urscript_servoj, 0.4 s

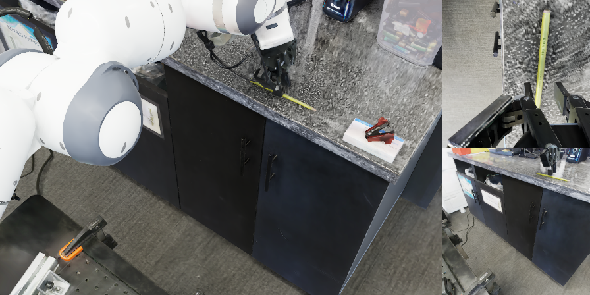R joints 11 60 -10 -54 -6 119 93, 814 32 30, 11 -22 -97, 99 10 9, 27. Camera 109 -378 822, 48 40 -78, 64 -77 0
servoj([0.1996, 1.0420, -0.1771, -0.9501, -0.1013, 2.0784, 1.6257])
rq_move(172)

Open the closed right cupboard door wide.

servoj([0.2446, 0.7127, -0.1933, -1.5291, -0.2142, 2.4024, 1.4493])
rq_move(126)
